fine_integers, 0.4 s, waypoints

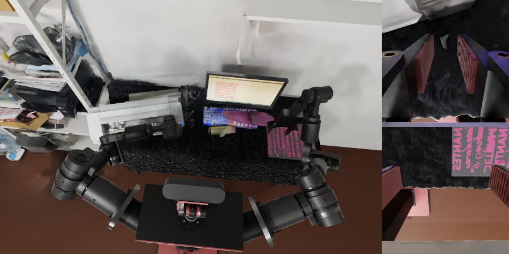R 446 -431 213, 2 1 -100, 0 -100 -1, 86. L 457 136 41, 22 -2 -98, -5 -100 1, 25. Camera -160 6 1352, 46 3 -89, 9 -100 2
44567,-43058,21347,-31306,35,-247,8560,45690,13583,4129,31083,-728,3468,2516

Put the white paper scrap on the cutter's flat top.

44567,-43058,21347,-31306,35,-247,8560,46287,13753,1926,31198,-1668,2657,2600
